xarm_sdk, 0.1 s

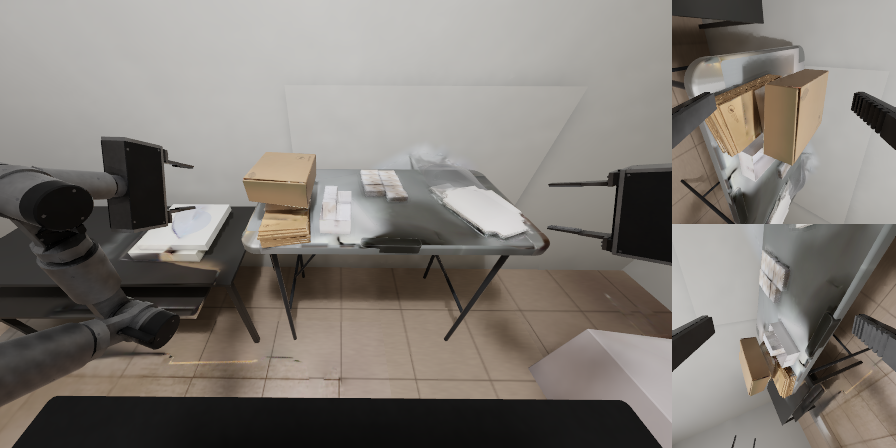R 557 -489 292, 80 38 -47, -43 -19 -88, 92. L 622 362 299, 85 -7 -52, 52 -3 85, 92. Base. Head 0 40. Camera 140 1 590, 77 0 -64, 1 -100 0
right.set_servo_cartesian([557.5, -488.8, 292.3, -118.3, 0.5, -64.9])
right.set_gripper_position(850)
left.set_servo_cartesian([622.3, 361.7, 298.7, 121.7, 0.4, 85.8])
left.set_gripper_position(850)
base.move(0.0, 0.0, 0.0)
head.move(0.0, 39.9)

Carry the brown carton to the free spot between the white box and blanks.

right.set_servo_cartesian([557.3, -488.9, 292.0, -118.3, 0.4, -64.8])
left.set_servo_cartesian([622.3, 361.9, 298.4, 121.7, 0.4, 85.9])
base.move(8.8, 3.3, 0.0)
